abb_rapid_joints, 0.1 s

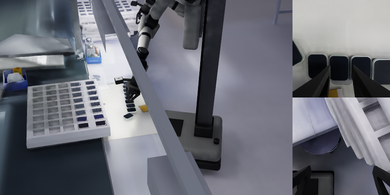R joints 18 29 26 -141 55 89 20, 433 -307 145, 50 -1 -86, 0 -100 2, 89. L joints -32 -10 106 -87 -98 13 -72, 289 584 51, 31 19 -93, 40 -92 -5, 31. Torso joints 642. Base. Camera -115 2150 1079, 17 -83 -53, -98 -20 0
T_ROB_R: MoveAbsJ [18.1,29.4,25.7,-140.9,54.7,89.3,19.6], vmax, fine, tool0;
T_ROB_R: g_MoveTo 89.0;
T_ROB_L: MoveAbsJ [-31.8,-9.6,105.5,-87.2,-98.0,12.7,-72.5], vmax, fine, tool0;
T_ROB_L: g_MoveTo 31.2;
Set_torso [642.3];
Set_base [0.0,0.0,0.0];

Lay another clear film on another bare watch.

T_ROB_L: MoveAbsJ [-30.8,-8.9,105.5,-86.6,-97.7,12.1,-72.5], vmax, fine, tool0;
T_ROB_L: g_MoveTo 28.4;
